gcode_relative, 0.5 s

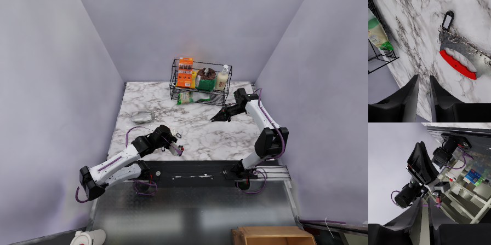R 259 -118 240, -4 84 -55, -68 -43 -60, 8. L 195 135 164, 47 -51 -72, -63 38 -68, 15. Camera -162 59 956, 49 -1 -87, -1 -100 1

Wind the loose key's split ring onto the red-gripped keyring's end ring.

T1 G91 G1 X0.0 Y0.0 Z0.0 A0.0 B0.0 C0.0 S8.0
T2 G91 G1 X-1.2 Y-0.3 Z-2.4 A0.3 B0.5 C-0.2 S15.4
